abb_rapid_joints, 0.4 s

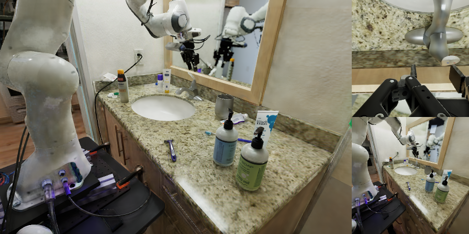R joints 14 25 -8 -95 -7 138 26, 746 68 194, 31 -9 -95, 27 96 -1, 52. Camera -95 -575 400, 66 61 -44, 68 -73 1
MoveAbsJ [13.7,25.4,-7.8,-94.9,-6.7,137.8,26.0], vmax, fine, tool0;
g_MoveTo 51.6;

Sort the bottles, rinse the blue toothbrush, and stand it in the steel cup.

MoveAbsJ [11.6,18.4,-11.7,-105.6,-6.1,136.9,32.4], vmax, fine, tool0;
g_MoveTo 51.5;
